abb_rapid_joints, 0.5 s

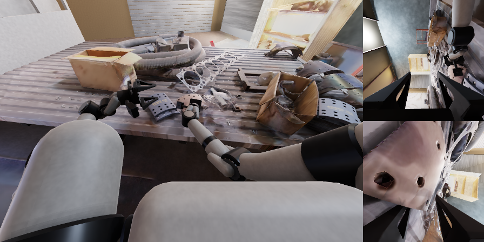R joints -11 -17 -24 -68 -91 45 -25, 693 -38 31, 83 -24 -50, 48 -14 86, 49. L joints -6 43 10 -100 -18 -75 -29, 498 169 258, 31 -95 1, 0 -1 -100, 59. Torso joints 440. Base. Camera 65 61 536, 70 0 -72, 0 -100 0
T_ROB_R: MoveAbsJ [-10.9,-16.6,-24.4,-67.7,-91.4,44.9,-25.4], vmax, fine, tool0;
T_ROB_R: g_MoveTo 49.3;
T_ROB_L: MoveAbsJ [-5.6,43.0,9.6,-99.5,-18.0,-74.5,-28.8], vmax, fine, tool0;
T_ROB_L: g_MoveTo 58.6;
Set_torso [440.0];
Set_base [0.0,0.0,0.0];

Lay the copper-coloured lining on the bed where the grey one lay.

T_ROB_R: MoveAbsJ [-12.3,-17.7,-23.2,-65.9,-91.3,44.0,-23.0], vmax, fine, tool0;
T_ROB_R: g_MoveTo 0.0;
T_ROB_L: g_MoveTo 58.7;
Set_base [-0.2,0.0,0.0];
